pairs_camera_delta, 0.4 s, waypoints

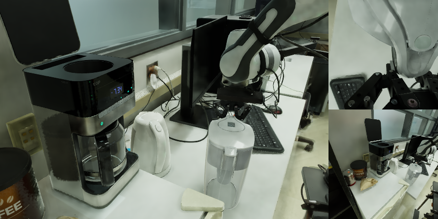R 238 60 920, -2 90 44, -98 -11 18, 34. Camera 654, 0 -90 -44

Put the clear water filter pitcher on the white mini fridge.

position x=+5 y=-4 z=-7 rotation rx=-0.3 ry=-2.8 rz=-2.3 grip=-34
